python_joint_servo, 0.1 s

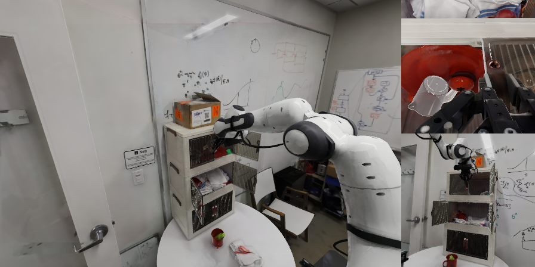R joints 1 24 -6 -90 14 145 -18, 800 -35 687, 53 6 -85, -10 99 0, 22. Camera -21 505 1105, 84 -44 -31, -47 -88 -2
arm.servo_j([0.021, 0.417, -0.098, -1.578, 0.247, 2.537, -0.323])
arm.gripper.move(0.022)

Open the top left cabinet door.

arm.servo_j([0.031, 0.405, -0.104, -1.601, 0.234, 2.546, -0.302])
arm.gripper.move(0.000)
